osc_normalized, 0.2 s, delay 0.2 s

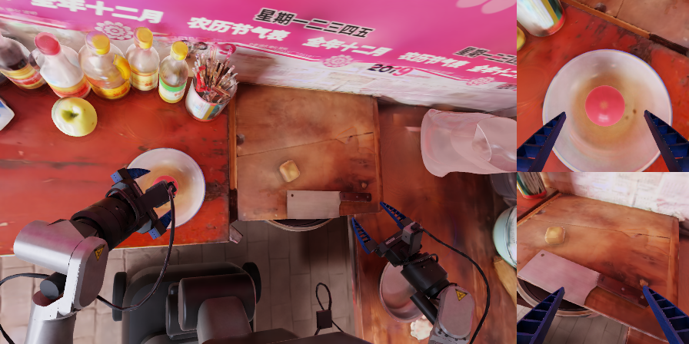R 254 -410 95, 76 32 -56, 39 -92 1, 102. L 329 165 63, 34 -54 -77, -85 -53 -1, 101. Camera 300 200 863, 9 -34 -94, -3 -94 34

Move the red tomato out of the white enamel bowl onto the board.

[0.000, 0.000, 0.000, 0.000, 0.000, 0.000, -1.00, 0.021, -0.029, -0.050, 0.002, 0.000, 0.003, -0.74]
